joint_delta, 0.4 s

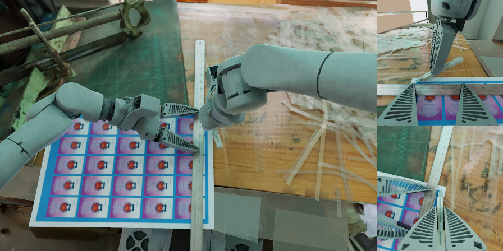R joints 34 -24 -130 -90 150 -31 -34, 529 -44 43, 18 13 -98, 33 -94 -6, 14. L joints 37 42 52 -73 -27 -1 -58, 515 4 22, 8 -85 -51, -100 -9 -1, 103. Camera 206 -48 802, 38 8 -92, 12 -99 -4

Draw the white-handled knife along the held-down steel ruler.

R500502501496505503497486 L501501502500503505502499
